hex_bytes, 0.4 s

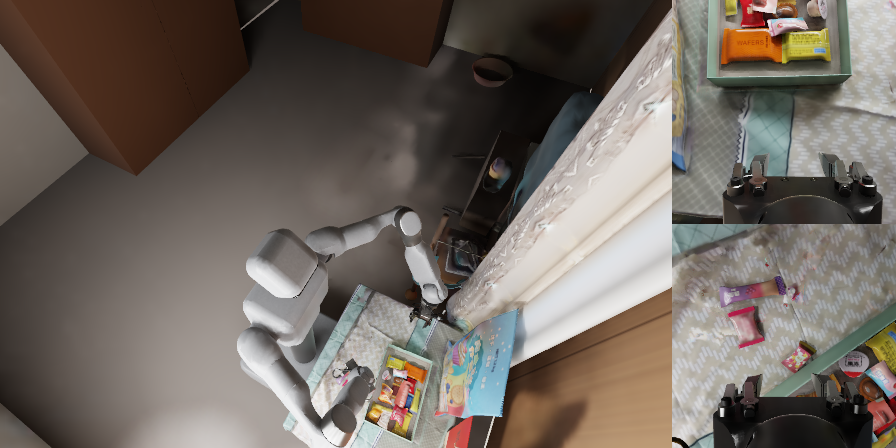R 129 1750 260, 13 99 6, 82 -14 56, 55. L 388 1728 528, -10 98 -17, -92 -2 40, 56. Camera 1858, 0 84 54, 100 0 0

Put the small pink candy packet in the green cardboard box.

9D55F19E39848554B55E58008008008008008005B2
